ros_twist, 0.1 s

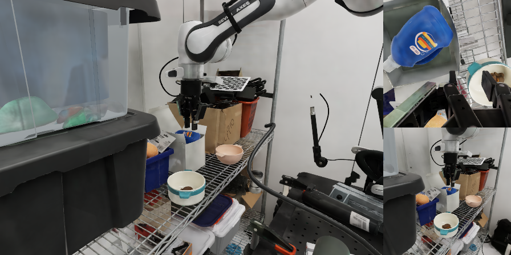R 688 -39 204, -3 4 -100, -98 19 4, 37. Camera 185 579 453, 60 -74 -30, -78 -63 0

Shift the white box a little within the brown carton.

twist: {linear: {x: -0.003, y: 0.001, z: -0.004}, angular: {x: 0.03, y: -0.02, z: 0.00}}
gripper: {position: 0.037}
